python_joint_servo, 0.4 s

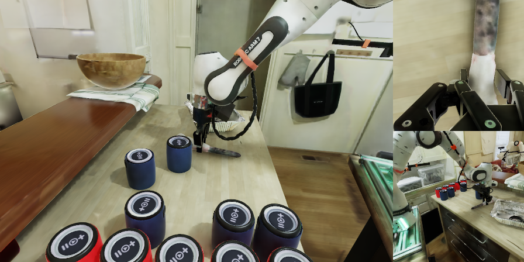R joints -6 42 4 -102 -5 144 -8, 656 -20 15, 0 0 -100, -14 99 0, 37. Camera 372 624 440, 38 -80 -45, -89 -45 4
arm.servo_j([-0.105, 0.726, 0.076, -1.775, -0.079, 2.510, -0.134])
arm.gripper.move(0.037)

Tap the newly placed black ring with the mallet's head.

arm.servo_j([-0.106, 0.719, 0.076, -1.785, -0.078, 2.513, -0.134])
arm.gripper.move(0.000)
